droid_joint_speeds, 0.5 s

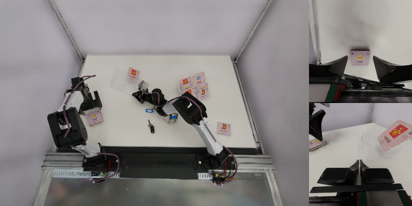R joints 43 140 76 61 -19 -1, 407 160 39, 46 89 -5, 89 -46 2, 0. L joints 18 89 56 -37 -2 -5, 283 402 50, 28 12 -95, 40 -92 0, 90. Camera -179 11 941, 50 2 -87, 2 -100 -1

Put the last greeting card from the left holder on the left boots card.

[0.00, 0.00, 0.00, 0.00, 0.00, 0.00, 1.00, -0.50, -0.04, 0.23, 0.29, 0.09, 0.00, 0.00]
